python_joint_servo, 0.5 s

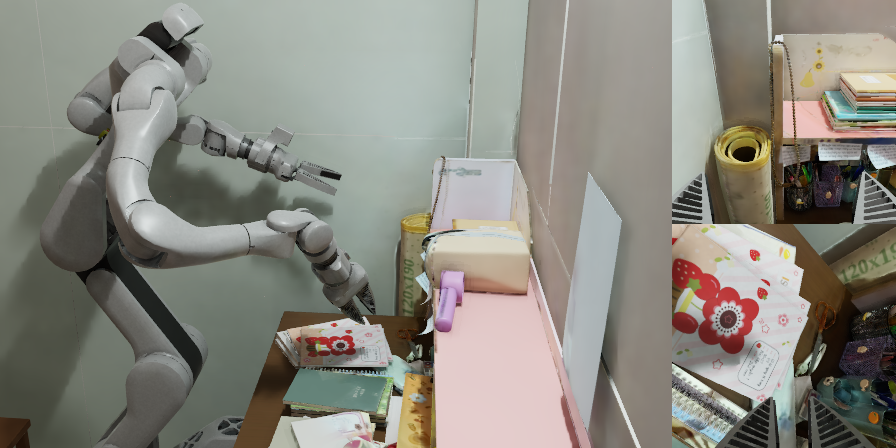R joints -46 -56 -33 -118 -32 1 50, 446 -80 181, 34 49 -80, 68 46 57, 25. L joints 127 -9 -8 -163 -2 16 -11, 340 262 393, 94 0 -35, 0 -100 0, 119. Camera 543 -1768 1023, -9 93 -34, 100 10 0
right.servo_j([-0.797, -0.982, -0.581, -2.064, -0.561, 0.013, 0.873])
right.gripper.move(0.025)
left.servo_j([2.221, -0.154, -0.140, -2.851, -0.028, 0.283, -0.193])
left.gripper.move(0.119)

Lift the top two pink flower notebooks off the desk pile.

right.servo_j([-0.290, -0.688, -0.934, -1.483, -0.926, 0.684, 0.783])
right.gripper.move(0.010)
